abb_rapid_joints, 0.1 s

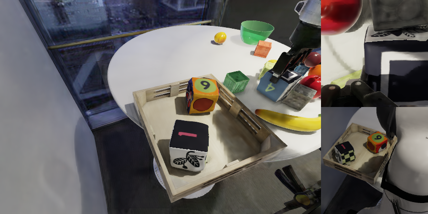R joints 0 9 1 -138 1 147 -8, 499 3 60, 0 0 -100, -15 99 0, 75. Camera 274 531 358, 63 -28 -73, -40 -92 1
MoveAbsJ [-0.3,9.5,0.6,-137.7,1.0,147.2,-7.9], vmax, fine, tool0;
g_MoveTo 75.4;

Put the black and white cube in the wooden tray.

MoveAbsJ [-0.3,8.9,0.5,-138.5,1.1,147.5,-7.4], vmax, fine, tool0;
g_MoveTo 35.2;
